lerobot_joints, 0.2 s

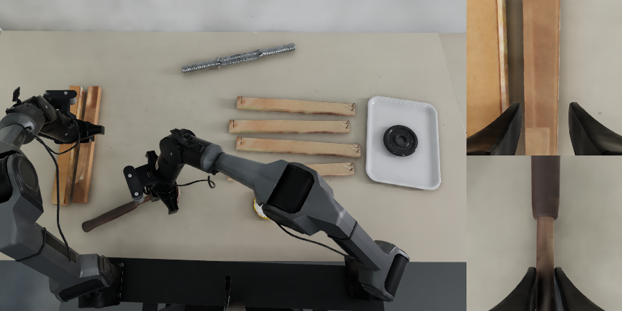R joints 59 138 -110 32 55 -70, 196 201 40, -24 41 -88, 91 41 -6, 13. L joints 18 107 -60 -11 36 26, 356 400 50, 20 -1 -98, 1 -100 2, 39. Camera 1 4 851, 34 -1 -94, -2 -100 0
{"right_j1.pos": 59.5, "right_j2.pos": 138.3, "right_j3.pos": -109.9, "right_j4.pos": 32.0, "right_j5.pos": 55.1, "right_j6.pos": -70.4, "right_grip.pos": 12, "left_j1.pos": 18.2, "left_j2.pos": 106.9, "left_j3.pos": -60.5, "left_j4.pos": -10.8, "left_j5.pos": 36.5, "left_j6.pos": 25.9, "left_grip.pos": 36}

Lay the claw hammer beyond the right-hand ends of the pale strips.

{"right_j1.pos": 55.9, "right_j2.pos": 126.9, "right_j3.pos": -98.0, "right_j4.pos": 32.5, "right_j5.pos": 50.2, "right_j6.pos": -67.3, "right_grip.pos": 0, "left_j1.pos": 20.7, "left_j2.pos": 99.7, "left_j3.pos": -59.7, "left_j4.pos": -10.1, "left_j5.pos": 40.4, "left_j6.pos": 27.2, "left_grip.pos": 36}
